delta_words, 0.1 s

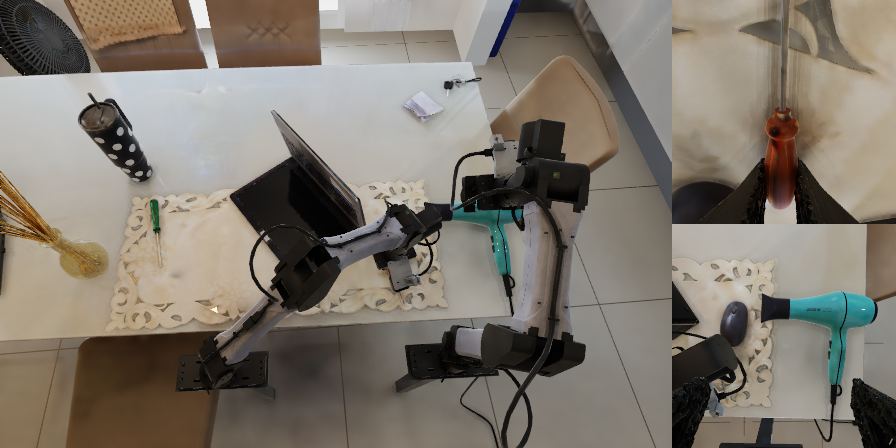R 313 682 415, -2 89 45, 100 0 6, 94. L 147 978 389, -3 100 8, -94 0 -33, 19. Camera 996, 1 89 45, 100 -1 0

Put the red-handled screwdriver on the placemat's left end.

R right 0 L left 14 up 18 near 9 tipnear 1 ccw 2 tipleft 2 close 4
